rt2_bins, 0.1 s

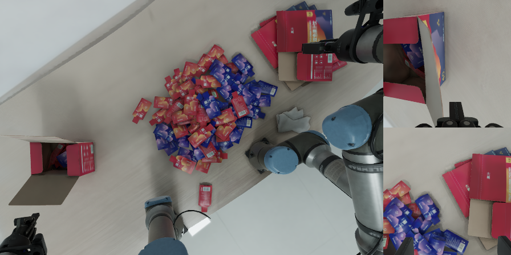R 294 -541 439, 40 -22 -89, -49 -87 0, 87. L 422 590 267, 45 -2 -89, -72 58 -37, 1. Camera 302 -66 999, 4 -3 -100, -60 -80 0

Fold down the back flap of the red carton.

0 128 128 128 128 128 128 0 128 128 123 128 128 128 255
